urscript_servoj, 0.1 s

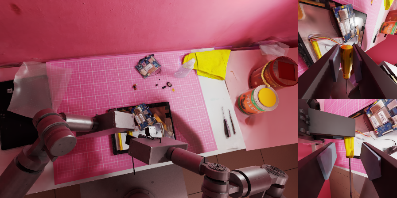R joints 123 -99 17 97 13 -78 -87, 333 9 108, 37 49 -79, -8 -83 -56, 41. L joints -113 -100 134 -85 -41 81 -47, 377 25 85, -9 -66 -75, -1 -75 66, 19. Camera 317 78 743, 21 -21 -95, -18 -97 17
servoj([2.1430, -1.7205, 0.2933, 1.6896, 0.2239, -1.3685, -1.5143]) # right
rq_move(126) # right
servoj([-1.9776, -1.7475, 2.3334, -1.4806, -0.7161, 1.4052, -0.8204]) # left
rq_move(195) # left

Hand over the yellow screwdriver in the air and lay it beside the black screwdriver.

servoj([2.1550, -1.7107, 0.2672, 1.6817, 0.2337, -1.3461, -1.4905]) # right
rq_move(235) # left
